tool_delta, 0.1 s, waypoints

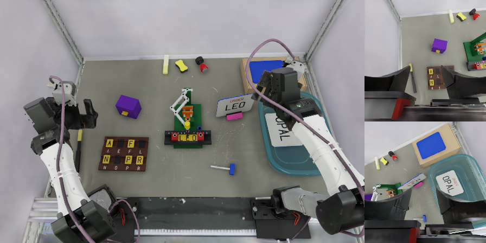R 274 719 507, 14 58 80, 93 20 -31, 75. L -378 728 453, 8 50 86, 100 -1 -9, 91. Camera 959, -3 87 49, 100 4 0

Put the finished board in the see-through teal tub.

R482480516496477528493 L500500500500499499500
